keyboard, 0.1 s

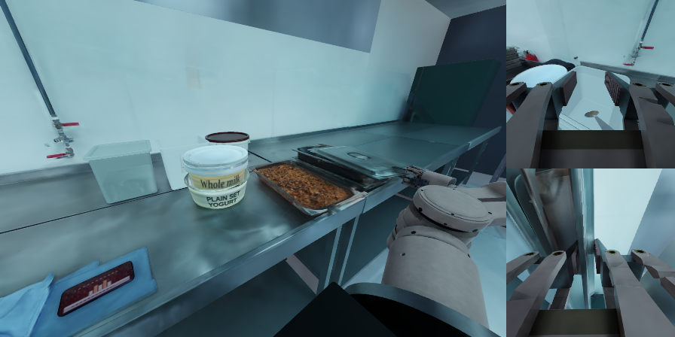R 651 313 726, -27 2 96, -1 -100 1, 17. L -893 51 266, -76 28 58, 60 0 80, 44. Base. Head -34 22. Camera 450, 0 38 93, 100 1 0

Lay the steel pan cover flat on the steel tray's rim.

R> a1 r4 i1 x17
